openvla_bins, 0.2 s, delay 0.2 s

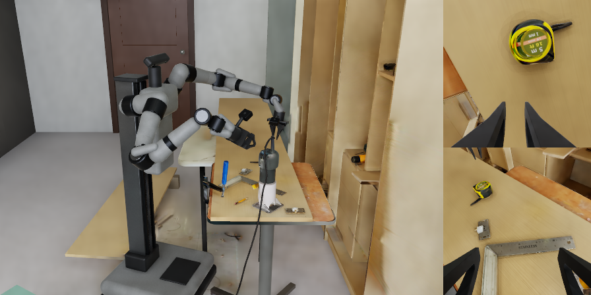R 105 -27 1702, 55 27 79, 69 37 -62, 73. L 274 -53 2107, -15 97 20, -93 -20 30, 18. Camera 795, 0 -94 -34

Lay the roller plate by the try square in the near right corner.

133 136 162 103 111 142 210 128 128 128 128 128 128 52
